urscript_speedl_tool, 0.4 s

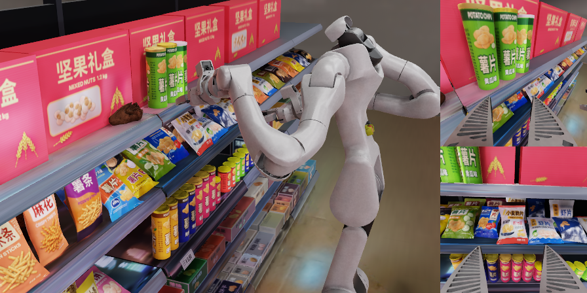R 135 621 2022, -87 34 36, 37 -3 93, 119. L -103 471 1742, -37 40 84, 91 0 41, 81. Camera 785, 0 34 94, 100 0 0

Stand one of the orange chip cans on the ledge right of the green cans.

speedl(in_tool([0.000, 0.000, 0.000, 0.00, 0.00, 0.00]), a=5) # right
rq_move(3) # right
speedl(in_tool([-0.110, -0.009, 0.040, 0.07, 0.00, -0.04]), a=5) # left
rq_move(79) # left
